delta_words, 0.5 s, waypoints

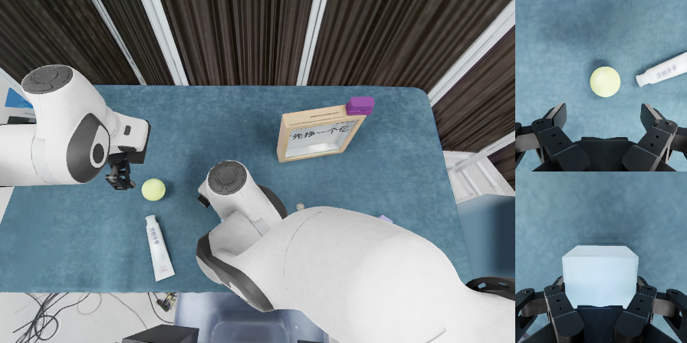R -44 775 180, 1 100 0, 63 -1 77, 65. L -306 652 284, -1 100 0, -3 0 -100, 85. Camera 835, 1 92 39, 100 -1 0

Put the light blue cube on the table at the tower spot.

R right 11 down 15 near 28 cw 2 tipleft 1 open 20 L tipaway 0 open 1
